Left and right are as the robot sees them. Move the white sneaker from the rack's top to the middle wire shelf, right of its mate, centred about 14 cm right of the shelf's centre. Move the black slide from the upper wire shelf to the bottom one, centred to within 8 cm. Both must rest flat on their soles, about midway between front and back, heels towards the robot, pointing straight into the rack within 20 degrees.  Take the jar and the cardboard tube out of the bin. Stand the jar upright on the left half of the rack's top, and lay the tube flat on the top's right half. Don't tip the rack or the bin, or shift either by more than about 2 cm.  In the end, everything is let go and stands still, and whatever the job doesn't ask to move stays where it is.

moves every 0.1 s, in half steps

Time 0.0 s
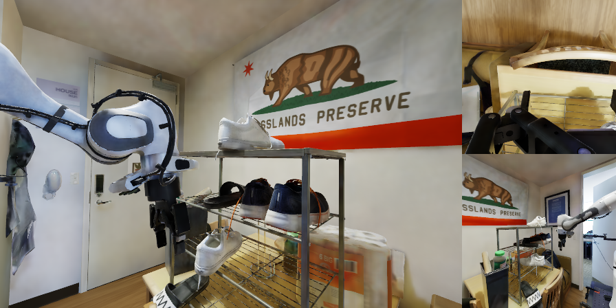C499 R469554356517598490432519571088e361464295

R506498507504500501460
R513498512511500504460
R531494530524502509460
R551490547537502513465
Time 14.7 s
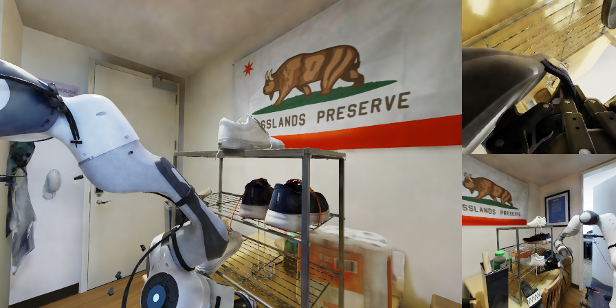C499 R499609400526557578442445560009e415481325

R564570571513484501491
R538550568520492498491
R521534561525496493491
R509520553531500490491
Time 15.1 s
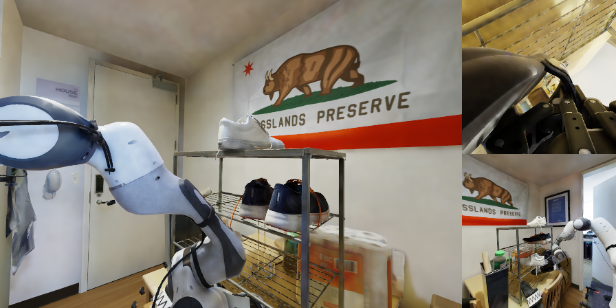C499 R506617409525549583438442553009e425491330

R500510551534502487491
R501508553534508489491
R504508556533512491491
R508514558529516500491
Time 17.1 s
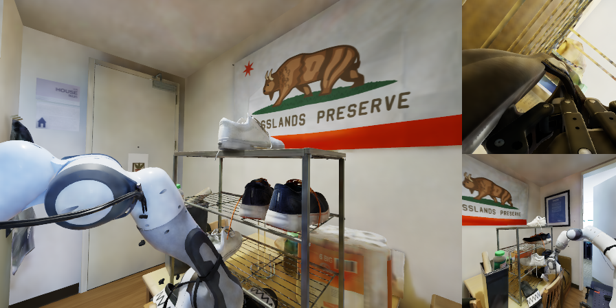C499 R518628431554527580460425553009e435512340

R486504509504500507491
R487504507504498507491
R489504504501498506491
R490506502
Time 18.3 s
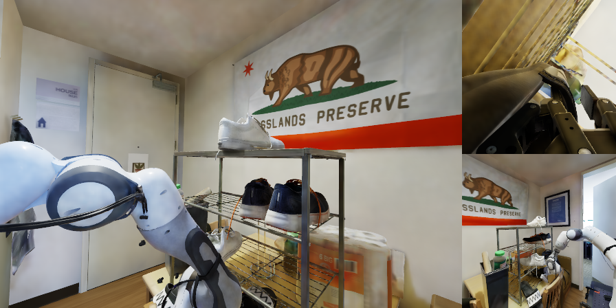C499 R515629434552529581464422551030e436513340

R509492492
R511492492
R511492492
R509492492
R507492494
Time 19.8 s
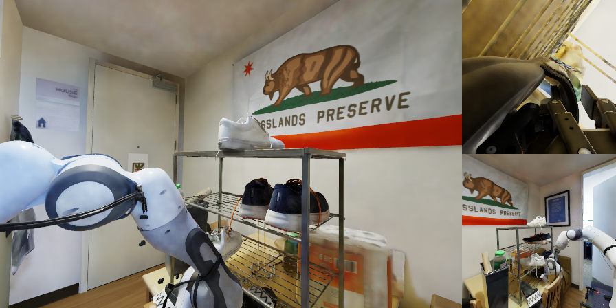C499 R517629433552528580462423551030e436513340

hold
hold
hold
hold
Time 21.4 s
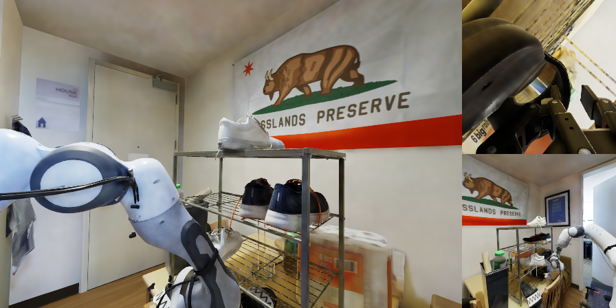C499 R513625425547529583452429552030e433506337

R488484474485464477500
R489486476485464477500
R489488476485464477500
R489488478483464477500
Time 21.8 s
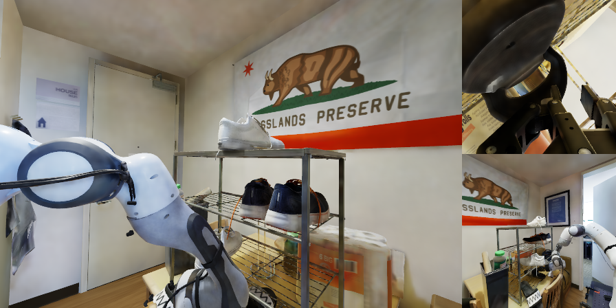C499 R512623421536531588436440547030e433503334

R486486472481464477500
R483482469479464478500
R475472448474468481500
R465462430466472483500
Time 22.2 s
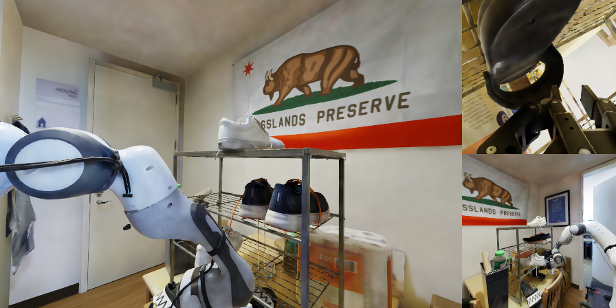C499 R510620416525536590423452542030e431499332

R455452409459482488500
R448444398454488493500
R442430398454494495500
R441418400457498499500
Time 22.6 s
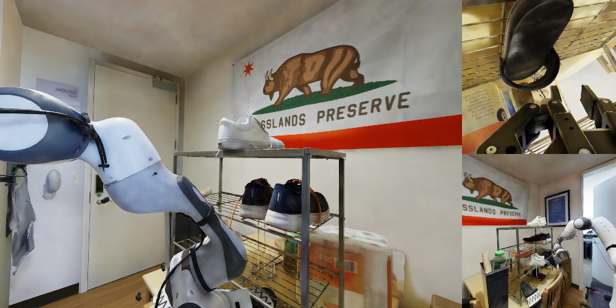C499 R505613402523552582418465545030e422487328

R445400409461500498514
R450388414463502499514
R459362431471506496511
R465340442476508495500
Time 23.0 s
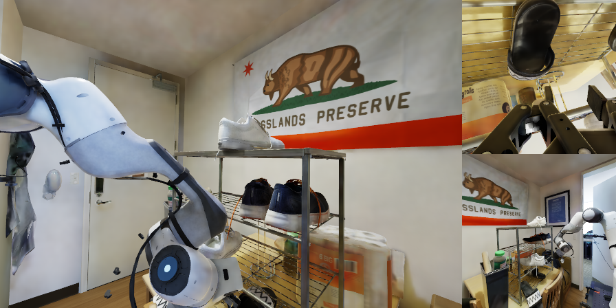C499 R499597391525564573418474551044e405474321

R473324457484510491500
R476314464488512490500
R479312470490514490500
R482314471490514490500
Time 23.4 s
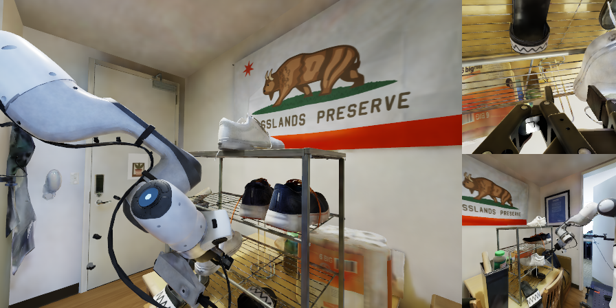C499 R496570387531566568420479556044e386466312

R484314473492514489500
R486314474491514488500
R489314476491514488500
R493316475491516488500
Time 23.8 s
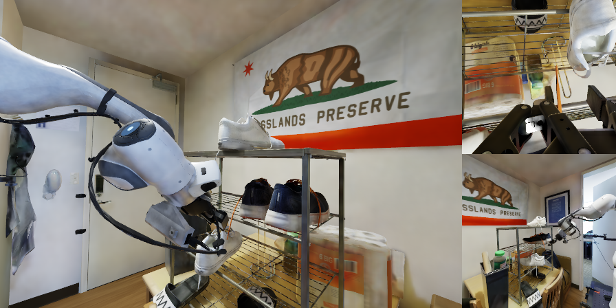C499 R493543384537566565422484560044e368464302

R495316475491516488500
R493318475491514488500
R496314478491514488500e422514490
R500310480492514489500e438512496
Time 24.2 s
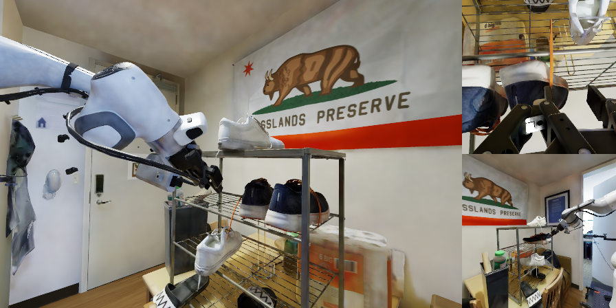C499 R490517381545565561425490565044e354465298

R503308485492514489500
R508308488492514489500
R520308496491514488500
R527310503489516488500
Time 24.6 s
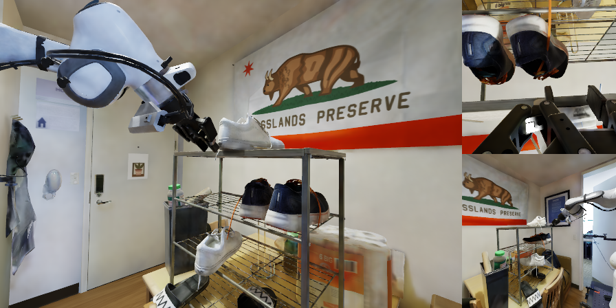C499 R488489379552563558428495569044e346467297

R540320514490514490500
R550328522490514490500
R557358529490512492500
R566384533491512494500
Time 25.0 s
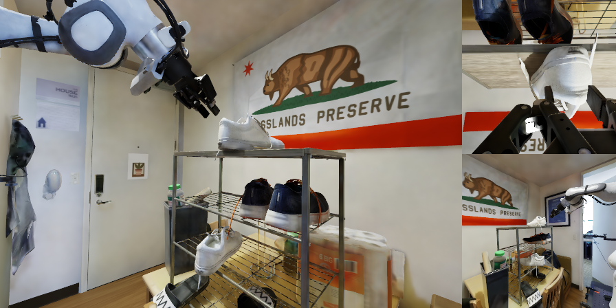C499 R488466380558561554431501572044e347467301

R566416531491510496500
R565436527493508497500
R557452521493508497500
R550460516495506497500
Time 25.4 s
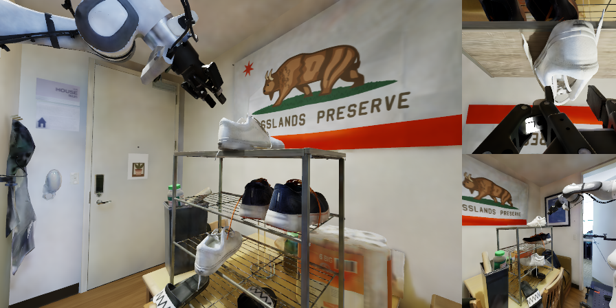C499 R493459383560561552432504573044e353465304

R541468512496506499500
R535474509496506499500
R530478506496506499500
R529480504496506499500
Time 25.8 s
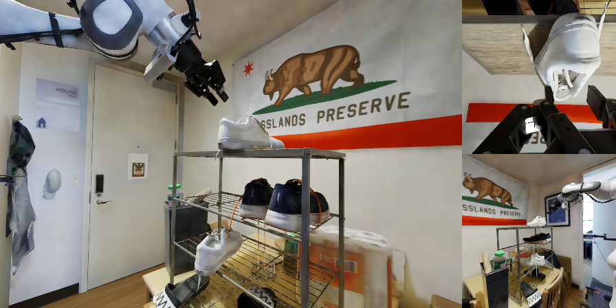C499 R494458384560561552432504573044e355465304

R529482504496506499500
R529482504496506499500
R526480505
R520480506
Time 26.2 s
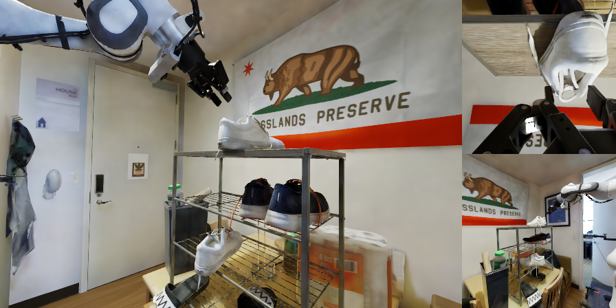C499 R497458384561562550434505575044e357465306

R509480504
R500484502
R496490501
R494496499
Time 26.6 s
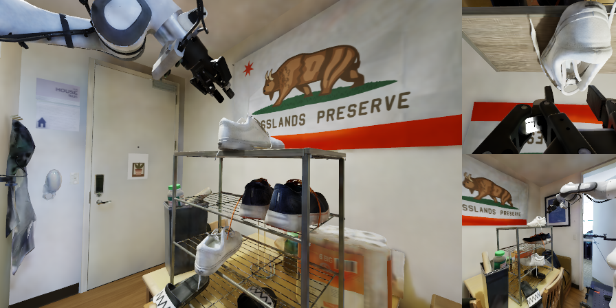C499 R498455385561562550434505575044e359464306

R494502499
R496504499
R496504499
R495504497
R495504497
R495504497
R495504497
R495504497
R495504497
R495504497
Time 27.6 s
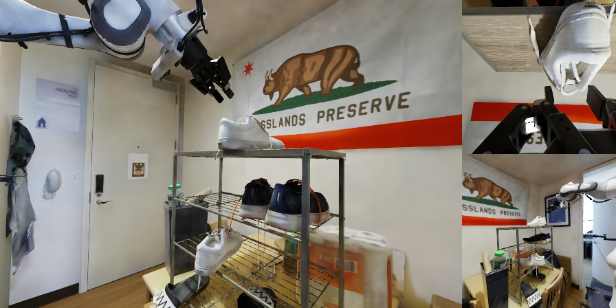C499 R498455385561562549434505575044e359464306

hold
hold
hold
hold
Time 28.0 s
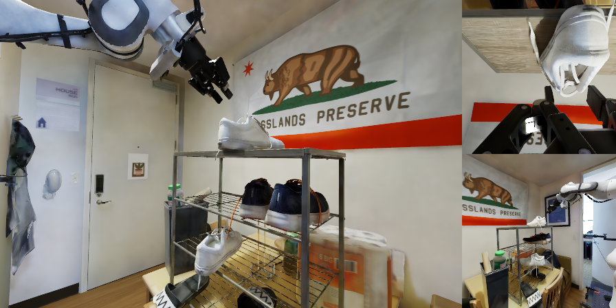C499 R497456385561562549434506575044e358464306

R504498501
R504498501
R511500506
R519504512
R541514530
R563522546500498500500
R582536563
R595542574500498502500
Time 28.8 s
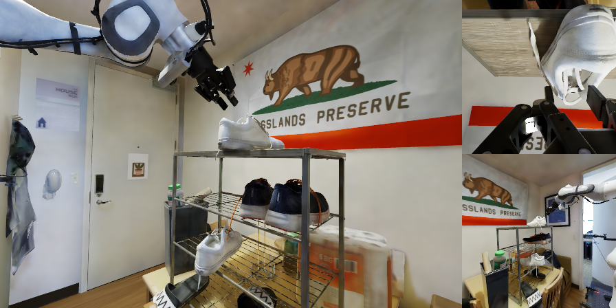C499 R502461388560563549434506575044e363464308

R590548569
R580550561
R561548547
R544544536
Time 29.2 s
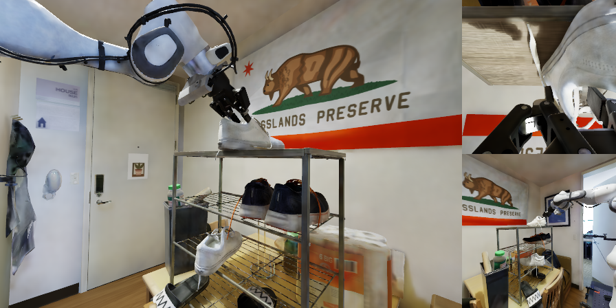C499 R512471395559564549433505574044e372464310

R530532526
R521528520
R513520516
R509518512
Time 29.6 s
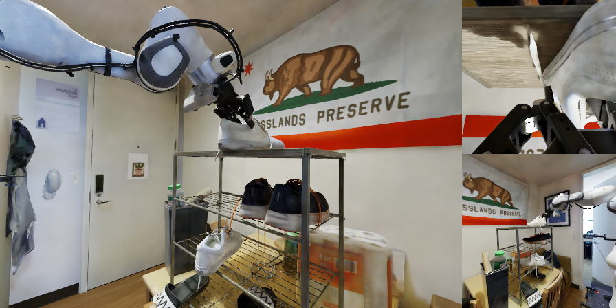C499 R514474397560563549434504575044e375464311

R507518513
R507516513
R506516511
R506516511
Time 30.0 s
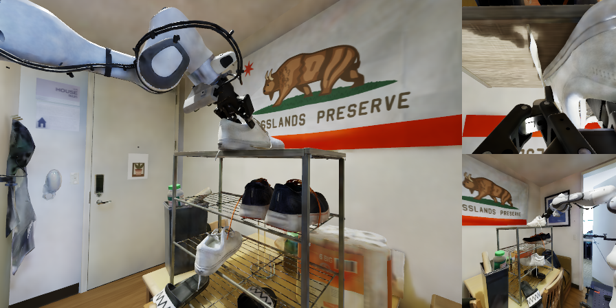C499 R515474397560563549434505575044e375464311

R506516511498498500460
R506516511498498500460
R506514509498498500460
R507510503498500498469
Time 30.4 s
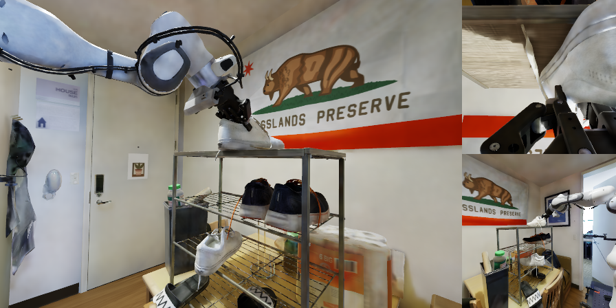C499 R515475398560563550433505574016e375464311

R508508498498500500479
R502508502498500500488
R500508502498500502490
R500508502498500502490
R500508502500500502490
R500508502
R500508502
R500508502
R500508502
R500508502
R498498498
R495490495
R480472482500498502490
R466454466
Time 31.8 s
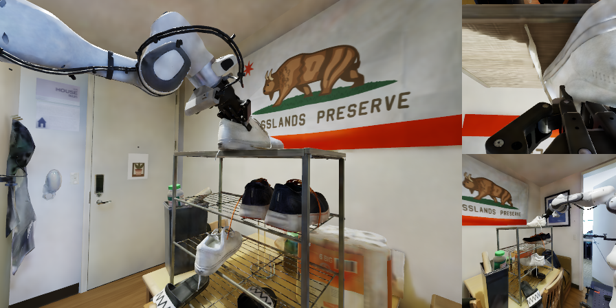C499 R515475398560563549433506574010e374464310

R440448435502492500490
R413442404502486500490
R387440376505482495490
R367438362506480491490
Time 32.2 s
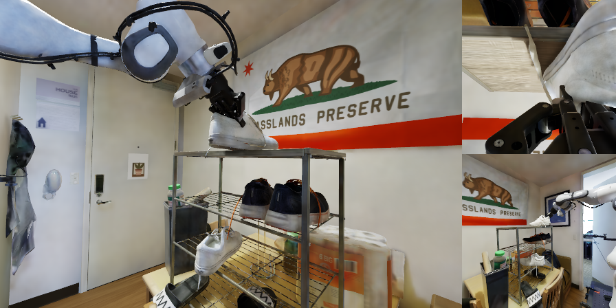C499 R508473386557564551430505571010e365464307

R352442359508478490490
R347446360510476490490
R345450364512474489490
R348452368514472489490
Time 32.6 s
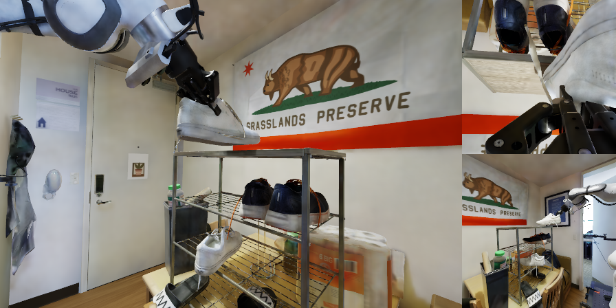C499 R490470365552563557424505565010e346467298

R362452384514474487490e385556416
R373452398514474487490e402556420
R394454424512478489490
R412456441510480490490
